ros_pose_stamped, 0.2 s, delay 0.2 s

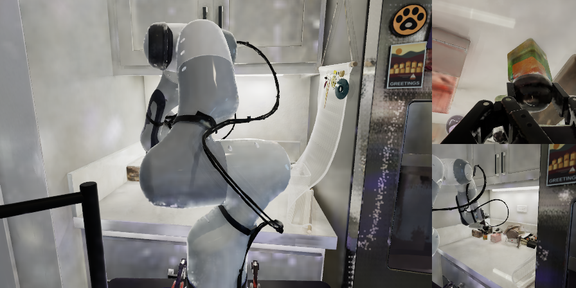R 697 237 65, 47 5 -88, -11 99 0, 45. Camera -408 3 414, 98 0 -21, 0 -100 0
pose: {position: {x: 0.6966, y: 0.2375, z: 0.0654}, orientation: {x: -0.051, y: 0.968, z: 0.013, w: 0.244}}
gripper: {position: 0.0453}

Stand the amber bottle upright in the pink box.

pose: {position: {x: 0.6919, y: 0.2371, z: 0.0994}, orientation: {x: -0.052, y: 0.970, z: 0.010, w: 0.239}}
gripper: {position: 0.0052}
